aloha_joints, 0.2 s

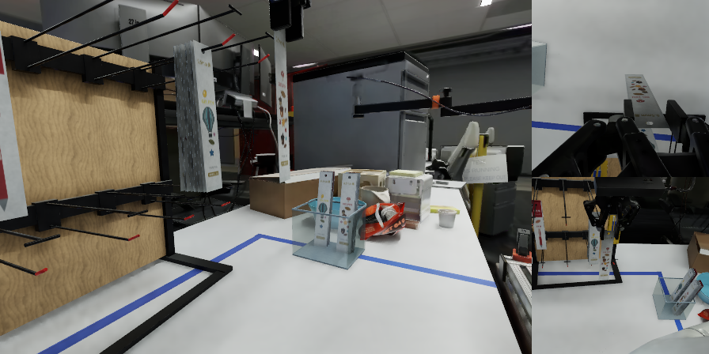R joints 14 -36 4 -140 1 103 11, 342 114 396, -2 -1 -100, -11 99 0, 33. Camera 191 398 267, 54 -83 -13, -84 -54 -2
[0.249, -0.622, 0.065, -2.436, 0.020, 1.800, 0.185, 0.38]

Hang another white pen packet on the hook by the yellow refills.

[0.252, -0.570, 0.083, -2.405, 0.034, 1.844, 0.220, 0.00]
